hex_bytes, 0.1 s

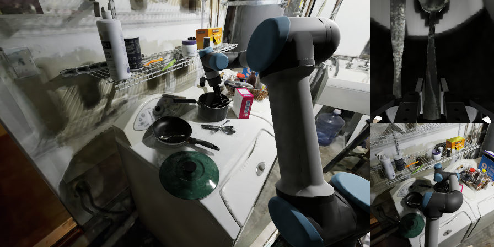R 217 439 880, 37 93 -5, 13 0 99, 16. Camera 537, 1 57 82, 100 -1 0

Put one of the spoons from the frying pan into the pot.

800800800800800800FE9
